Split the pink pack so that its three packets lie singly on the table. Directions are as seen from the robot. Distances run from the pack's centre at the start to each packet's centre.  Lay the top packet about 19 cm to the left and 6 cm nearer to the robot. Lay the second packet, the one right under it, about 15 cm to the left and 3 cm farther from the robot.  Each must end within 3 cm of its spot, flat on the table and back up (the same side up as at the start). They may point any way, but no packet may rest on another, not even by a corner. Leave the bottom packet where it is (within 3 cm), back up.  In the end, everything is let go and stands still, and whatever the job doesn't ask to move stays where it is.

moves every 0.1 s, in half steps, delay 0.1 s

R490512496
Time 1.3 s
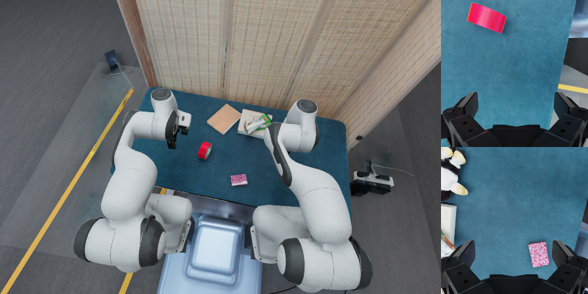C562 R575733373501600505492505400085e565652252 L449734381500600502492502400085e439652262

R481524493
R464544488500496500500
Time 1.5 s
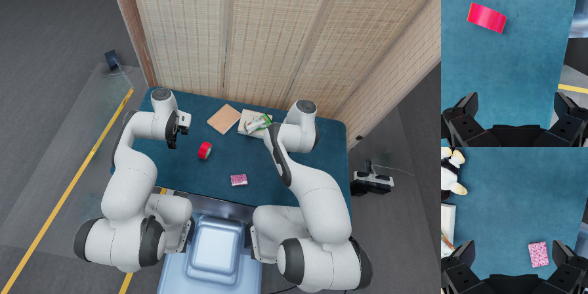C562 R574734373501600505492505400085e566652251 L449734381500600502492502400085e439652262

R456552484
R458552485500496500500
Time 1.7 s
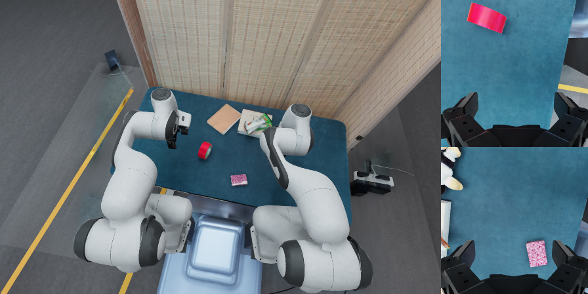C562 R571739372501600504494504400085e566653251 L449734381500600502492502400085e439652262

R460550487500496500500
R458550487500496502500
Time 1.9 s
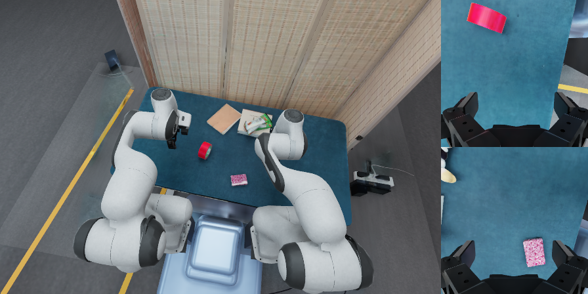C562 R566745370501600504496504400085e566653251 L449734381500600502492502400085e439652262

R454556486498496500500
R469540491
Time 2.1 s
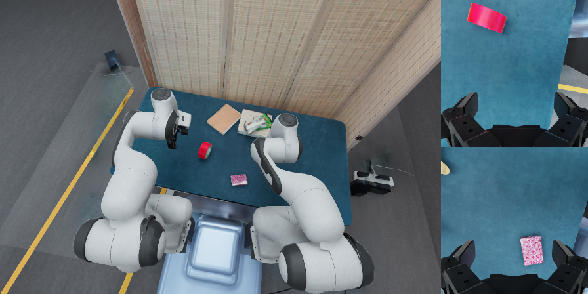C562 R562750368500600504497504400085e567653251 L449734381500600502492502400085e439652262

R469538493500496500500
R464542488500494502500
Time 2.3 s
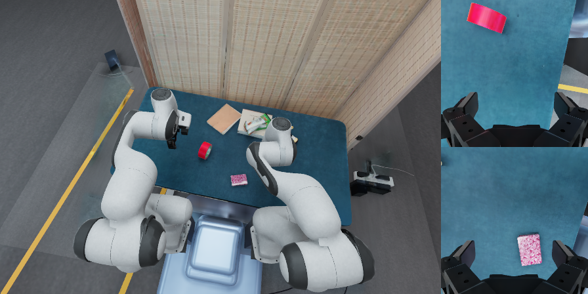C562 R559754367501600503498503400085e567652252 L449734381500600502492502400085e439652262

R452558482498494502500
R467542490
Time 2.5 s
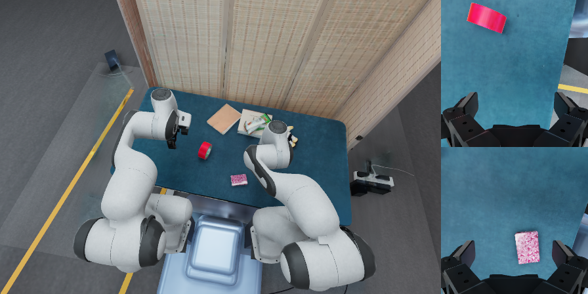C562 R555759365500600503501503400085e568651253 L449734381500600502492502400085e439652262

R470538495500496500500
R465544490500494500500
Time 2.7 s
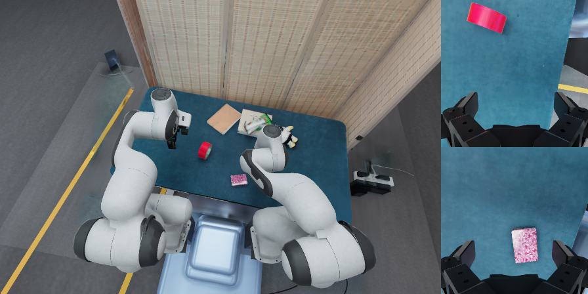C562 R551763364500600502502502400085e568650256 L449734381500600502492502400085e439652262

R452560482498494500500
R468542488
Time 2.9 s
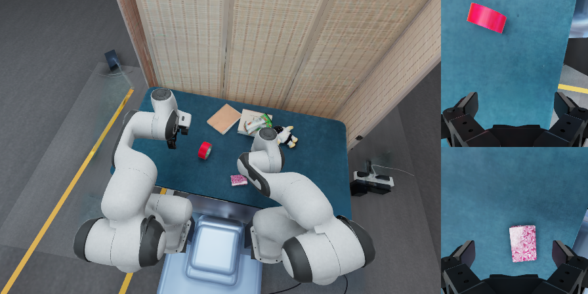C562 R547769363501600502505502400085e568649259 L449734381500600502492502400085e439652262

R471538493500496502500
R467546490500494502500
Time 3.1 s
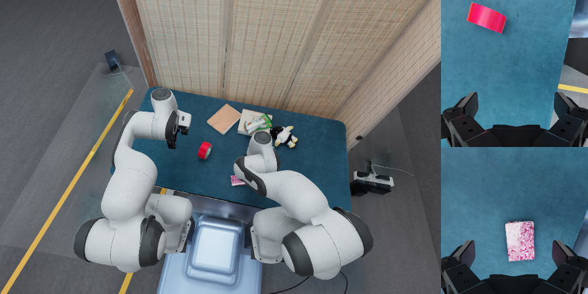C562 R544773362501600502506502400085e568648263 L449734381500600502492502400085e439652262

R456564484
R469544491498498500500
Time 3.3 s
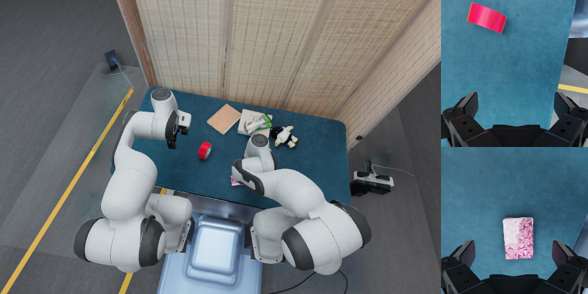C562 R541778360500600501508501400085e567646268 L449734381500600502492502400085e439652262

R478536496
R480536497500498500500
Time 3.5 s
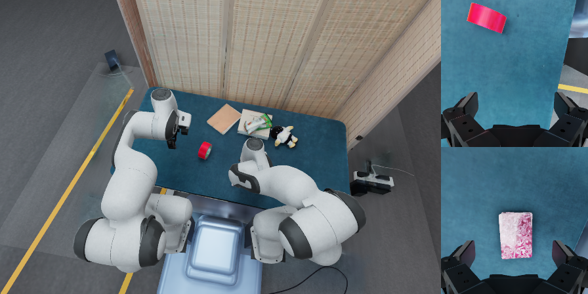C562 R538783359500600501509501400085e566645274 L449734381500600502492502400085e439652262

R477546492
R481538493500498500500
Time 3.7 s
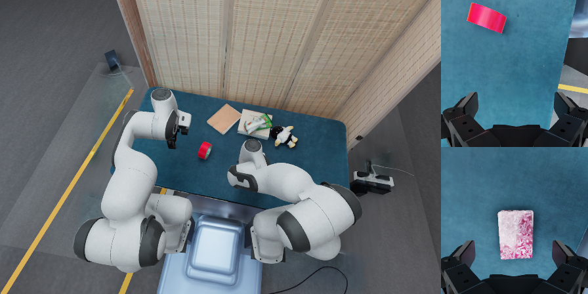C562 R536787359501600501510501401085e564644279 L449734381500600502492502400085e439652262

R488524498
R490516498
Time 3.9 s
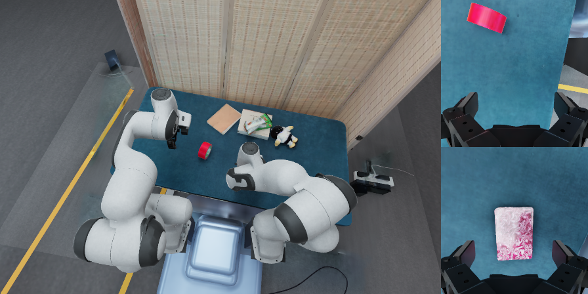C562 R534790358501600501511501401085e563644284 L449734381500600502492502400085e439652262

R492516499
R496516499
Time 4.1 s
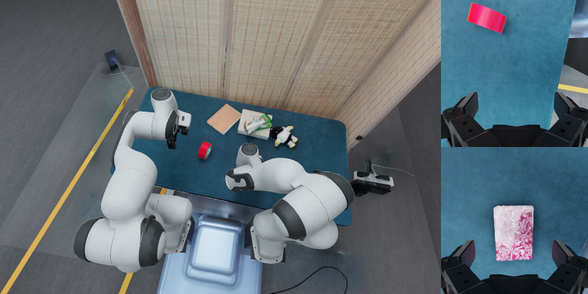C562 R534792358500600501511501401085e562644286 L449734381500600502492502400085e439652262

R498516500
R498516500
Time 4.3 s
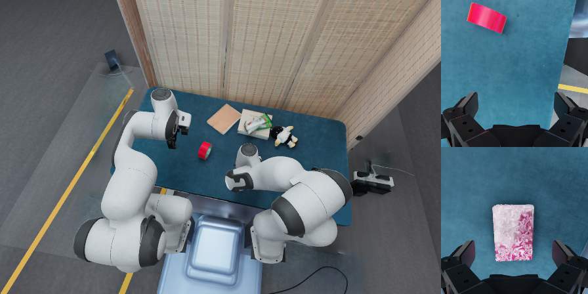C562 R533794358500600501511501401085e561644288 L449734381500600502492502400085e439652262

R498516502500498500500
R498514502
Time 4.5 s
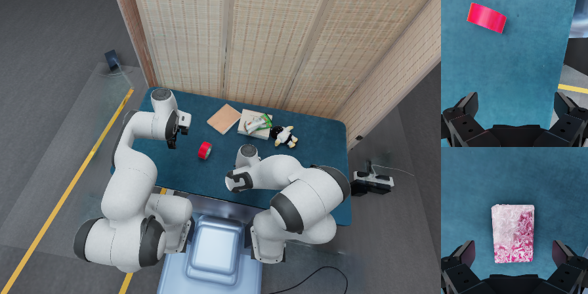C562 R533795358500600501511501401085e561644291 L449734381500600502492502400085e439652262

R500508502
hold
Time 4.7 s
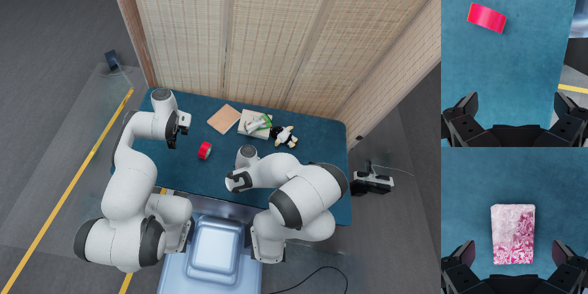C562 R533796357500600501512501401085e560644292 L449734381500600502492502400085e439652262

hold
hold
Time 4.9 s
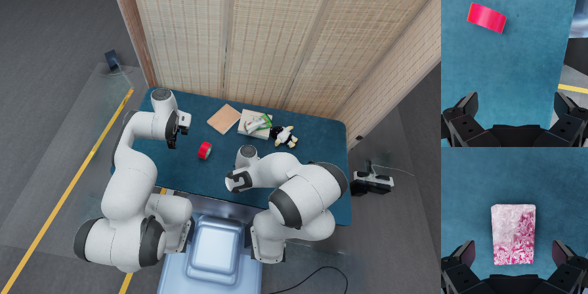C562 R533796358500600501512501401085e560644293 L449734381500600502492502400085e439652262

R500512500500500500495
R500524500500500500495
R498536500500500500491
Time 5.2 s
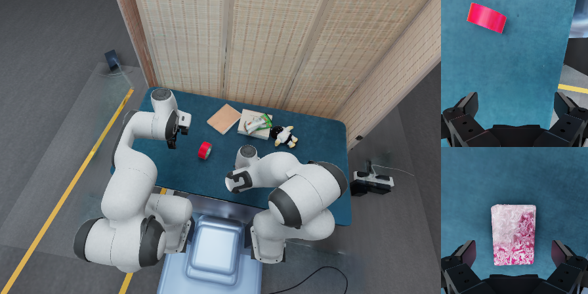C562 R533798358500600501512501401082e560644295 L449734381500600502492502400085e439652262

R498540502500498500494
R497532504500500500494
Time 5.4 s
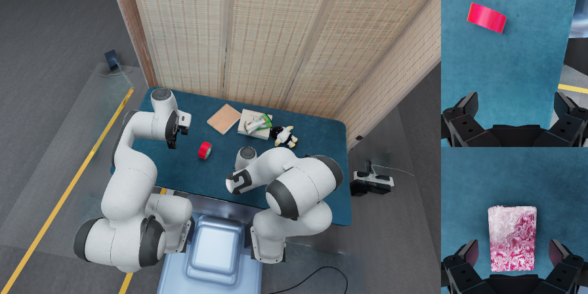C562 R533801357500600501513500401076e559645300 L449734381500600502492502400085e439652262

R500526502
R500514502
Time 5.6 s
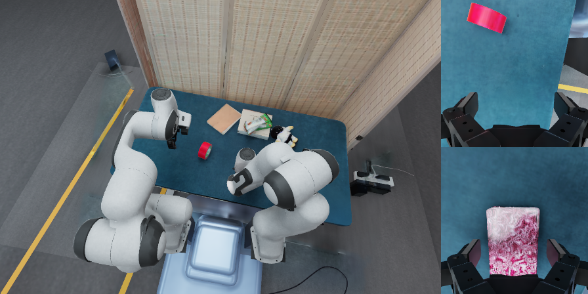C562 R533805358500600500513500401073e558646306 L449734381500600502492502400085e439652262

R500510500
R500506502500500500494
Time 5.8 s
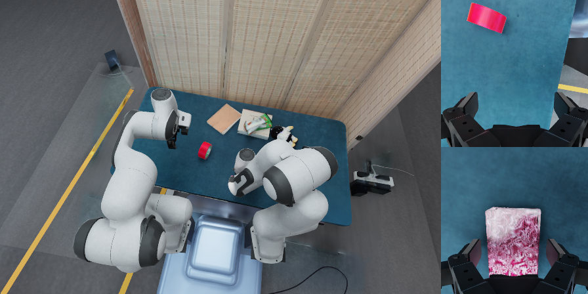C562 R533806358500600500512500401072e558647308 L449734381500600502492502400085e439652262

R500504500500500500494
R498502502500500500466
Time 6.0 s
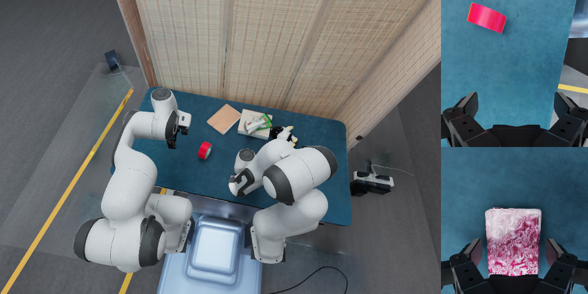C562 R533806358500600500513500401068e559647309 L449734381500600502492502400085e439652262

R500502500500500500470
R500502500500500500474
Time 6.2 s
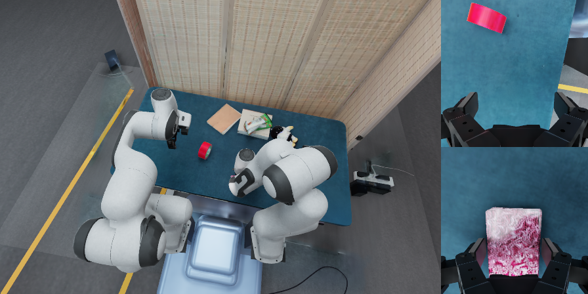C562 R533806358500600501513501401058e559647309 L449734381500600502492502400085e439652262

R500502500500500500482
R500494500500500500482
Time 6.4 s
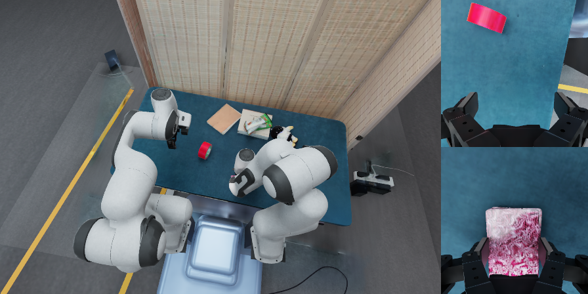C562 R533806358500600501513501401054e559647309 L449734381500600502492502400085e439652262

R498486500500500500482
R488468498
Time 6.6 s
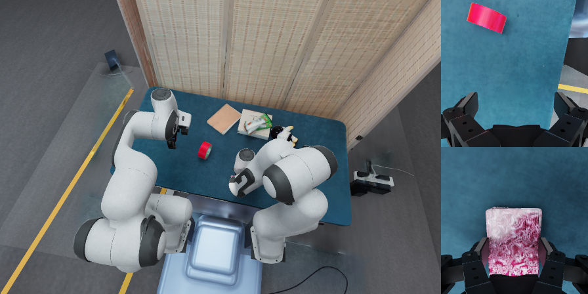C562 R533806358500600501513501401054e558647308 L449734381500600502492502400085e439652262

R477456494
R475466492
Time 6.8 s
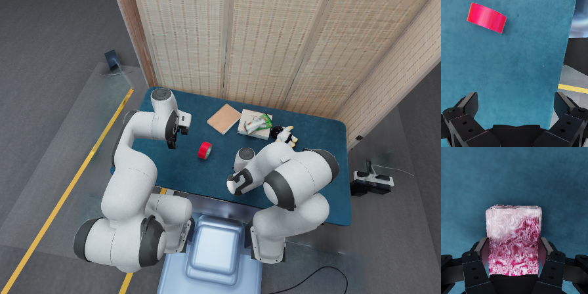C562 R531802358500600501513501401054e558646303 L449734381500600502492502400085e439652262

R483484493
R489496496
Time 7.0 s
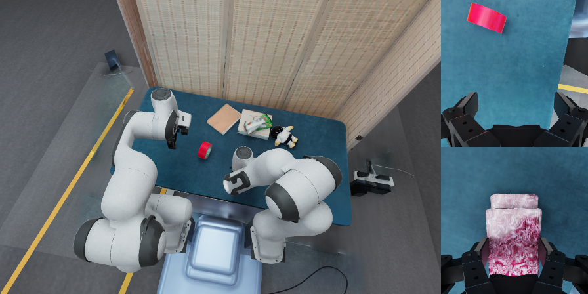C562 R529799357501600501513501401054e558645298 L449734381500600502492502400085e439652262

R486494498
R482490497
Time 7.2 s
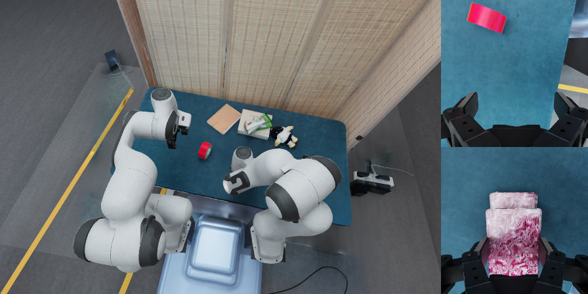C562 R528799357501600501513501401054e558645297 L449734381500600502492502400085e439652262

R485490495
R488492498
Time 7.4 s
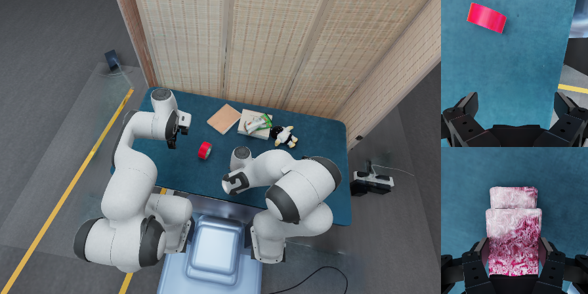C562 R526798357500600501513501401054e558645297 L449734381500600502492502400085e439652262

R494496497
R498498500
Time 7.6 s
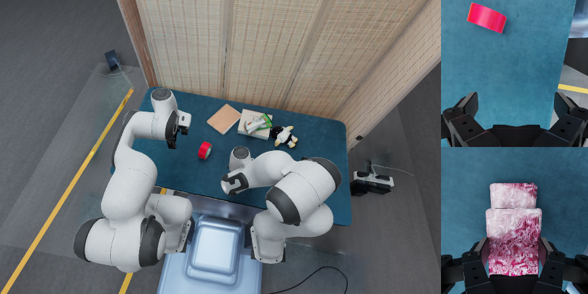C562 R525798357501600501513501401054e558645296 L449734381500600502492502400085e439652262

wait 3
R487494496
R475490494
